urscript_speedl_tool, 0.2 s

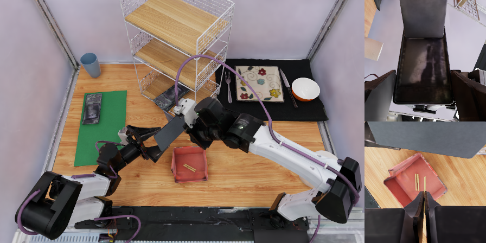R 18 757 378, -57 73 37, 55 1 84, 1. L -90 786 399, 75 3 66, -28 -89 35, 75. Camera 971, -2 86 51, 100 2 0

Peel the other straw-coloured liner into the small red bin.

speedl(in_tool([-0.193, -0.046, 0.140, 0.00, 0.00, 0.00]), a=5) # right
rq_move(255) # right
speedl(in_tool([0.000, 0.000, 0.000, 0.00, 0.00, 0.00]), a=5) # left
rq_move(154) # left
